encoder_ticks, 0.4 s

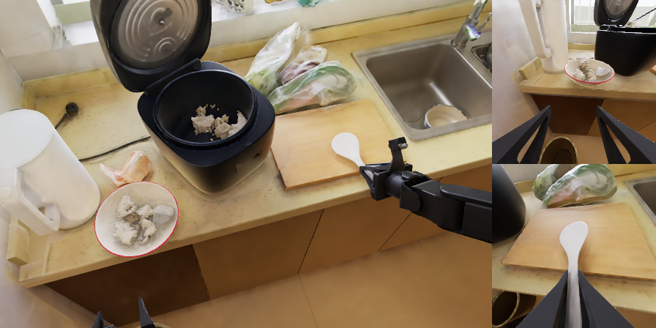R joints -38 60 74 -91 -86 -18 -3, 486 -337 53, 82 20 -53, 12 -98 -18, 14. L joints -28 1 10 119 4 -5 -15, 307 253 89, 97 7 -24, 7 -100 0, 70. Camera 113 71 773, 54 -15 -83, -27 -96 0
1618,2726,2892,1014,1073,1838,2018,14,1725,2055,2161,3401,2094,1991,1878,70

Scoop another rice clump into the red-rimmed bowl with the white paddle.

1626,2715,2894,1035,1077,1849,2007,0,1725,2055,2161,3401,2094,1991,1878,70
